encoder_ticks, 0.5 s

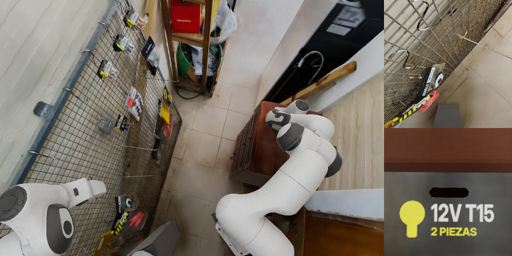R joints -68 75 7 -82 -17 156 -138, 315 -790 11, 0 0 -100, 74 67 0, 40. L joints 1 -39 -1 -159 0 119 45, 321 233 501, -2 0 -100, 1 -100 0, 78. Camera 169 -118 1219, 29 -13 -95, -44 -90 -2
1272,2900,2130,1114,1855,3822,479,40,2060,1599,2040,235,2047,3401,2560,78

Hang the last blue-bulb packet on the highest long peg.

1303,2700,2131,907,1872,3820,582,37,2060,1599,2040,235,2047,3401,2560,78
